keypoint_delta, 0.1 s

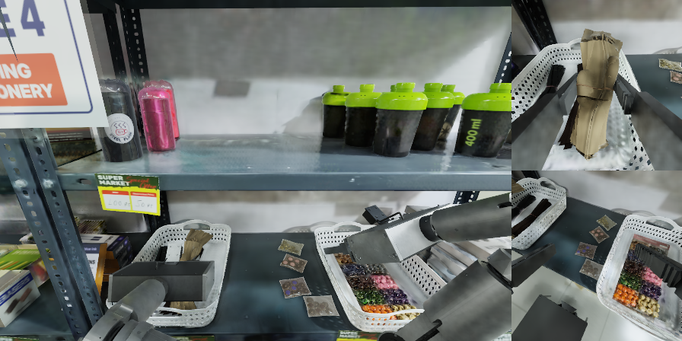R 190 299 386, -32 66 67, 90 0 43, 92. L -164 378 433, -1 44 90, 100 0 1, 35. Base. Camera 516, 0 33 94, 100 1 0

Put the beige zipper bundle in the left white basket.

R500500500 L502505501463511494533511494 B500500500
